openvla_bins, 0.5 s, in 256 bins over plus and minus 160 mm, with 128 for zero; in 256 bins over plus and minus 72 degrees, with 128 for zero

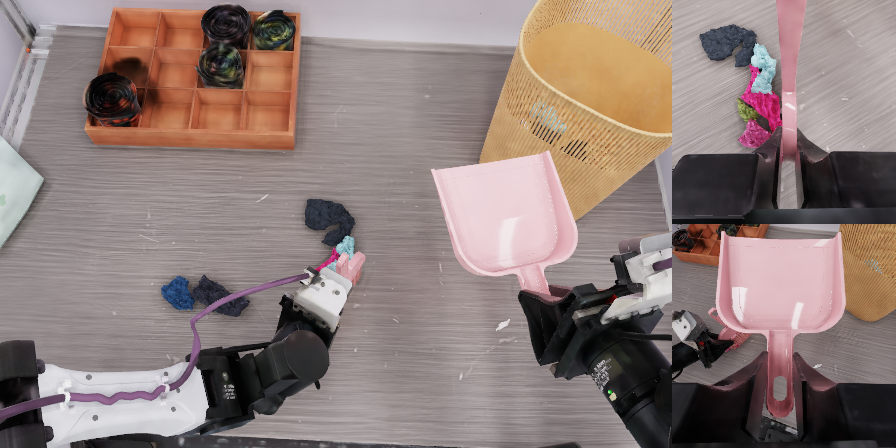R 206 69 573, -29 -67 68, 96 -17 24, 25. L -10 123 816, 46 -51 73, 86 47 -21, 10. Camera 863, 2 -40 -92

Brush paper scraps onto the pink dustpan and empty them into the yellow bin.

134 161 232 116 138 119 0 64 95 141 127 127 130 0
